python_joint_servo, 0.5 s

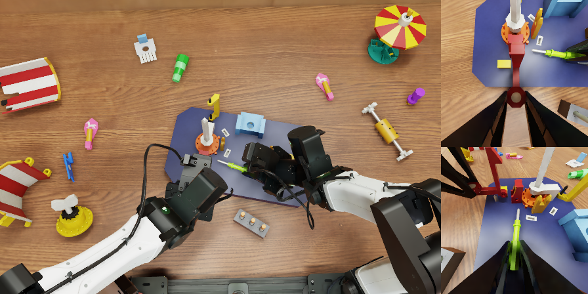R joints 22 95 29 14 -36 -38, 268 -32 38, 24 73 -64, 96 -29 2, 16. L joints -47 73 31 -23 -17 -31, 217 88 60, 49 -10 -87, -21 -98 -1, 27. Camera 30 36 886, 33 -1 -94, -2 -100 0
right.servo_j([0.393, 1.659, 0.514, 0.238, -0.622, -0.670])
right.gripper.move(0.016)
left.servo_j([-0.825, 1.265, 0.547, -0.409, -0.300, -0.541])
left.gripper.move(0.027)

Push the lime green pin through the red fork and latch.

right.servo_j([0.379, 1.670, 0.515, 0.222, -0.657, -0.676])
left.gripper.move(0.000)
